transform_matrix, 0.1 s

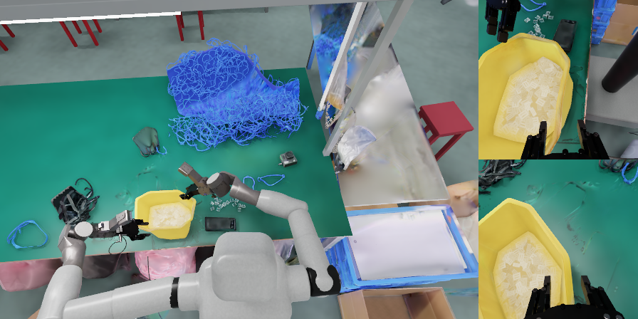R 451 237 150, 22 66 -72, 81 -53 -24, 43. L 286 402 156, 15 -73 -67, -98 -21 1, 43. Camera -81 15 1359, 50 -3 -87, -7 -100 0
right matrix: 0.538 0.815 0.217 0.451 0.530 -0.527 0.664 0.237 0.655 -0.242 -0.716 0.150; gripper: 0.043
left matrix: 0.151 -0.977 0.153 0.286 -0.653 -0.215 -0.726 0.402 0.742 0.009 -0.670 0.156; gripper: 0.043

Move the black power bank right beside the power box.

right matrix: 0.484 0.852 0.200 0.436 0.589 -0.486 0.646 0.207 0.647 -0.195 -0.737 0.154; gripper: 0.044
left matrix: 0.143 -0.976 0.162 0.287 -0.654 -0.217 -0.725 0.408 0.743 -0.002 -0.670 0.193; gripper: 0.044
